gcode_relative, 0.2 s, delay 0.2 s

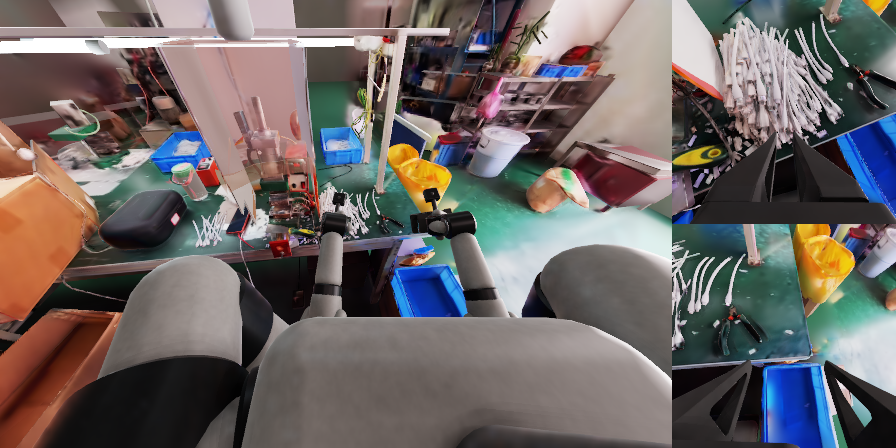R 568 -277 111, 74 -11 -66, 3 -98 20, 89. L 576 47 79, 68 -16 -71, -22 -97 1, 19. Base. Camera 65 59 607, 70 0 -72, 0 -100 0

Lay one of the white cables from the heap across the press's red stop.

T2 G91 G1 X2.0 Y-1.3 Z0.3 A0.2 B-0.4 C-0.1 S20.0
